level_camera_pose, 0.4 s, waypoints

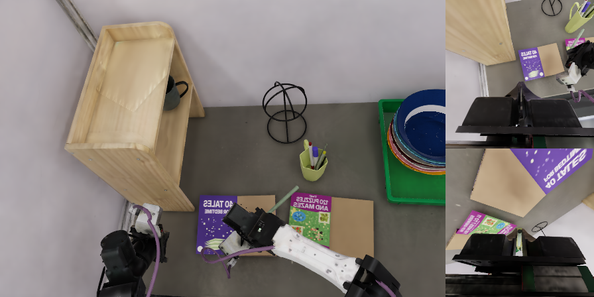R -57 1026 304, -14 92 36, -59 -37 72, 10. L -305 877 232, 20 58 79, 97 0 -25, 0. Camera 1154, -15 87 47, 99 17 0
R486756326486592536441463572010 L424719308520558579597500475000

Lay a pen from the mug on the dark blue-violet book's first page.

R475768315495599514406491532000 L424719308519558579597500476000
